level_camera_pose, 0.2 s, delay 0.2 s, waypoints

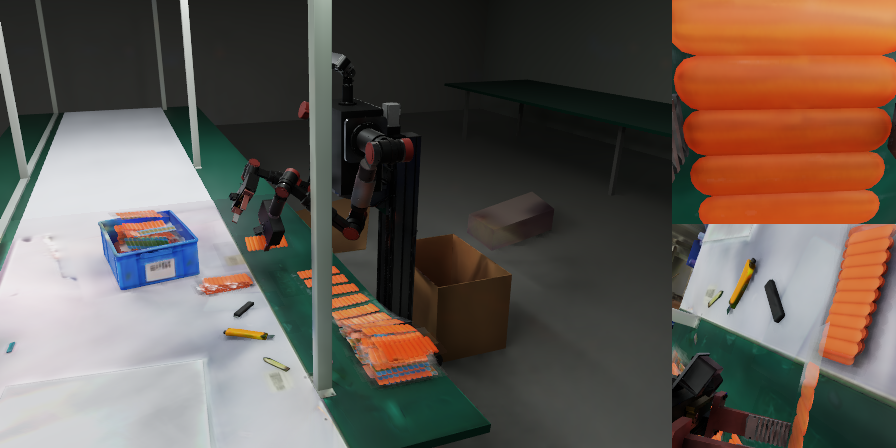R -358 716 2074, -9 41 -91, -50 77 40, 70. L -263 803 2018, -30 81 51, -32 -59 74, 63. Base. Head 0 48. Camera 925, 0 34 94, 100 0 0
R410679768491541409450577540070 L434701754470581551468441574063 B500500500 E500500

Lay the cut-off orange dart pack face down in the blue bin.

R410677766494525403470592525070 L419688747453552571477415547022 E500499
